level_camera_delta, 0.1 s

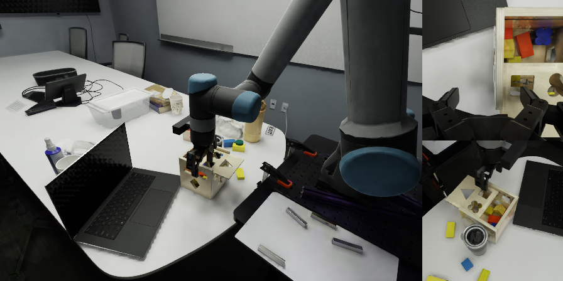R -20 462 556, 0 100 -1, 50 1 87, 85. Camera 613, 1 54 84, 100 -2 0

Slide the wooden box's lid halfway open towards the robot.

R499431501500500500500
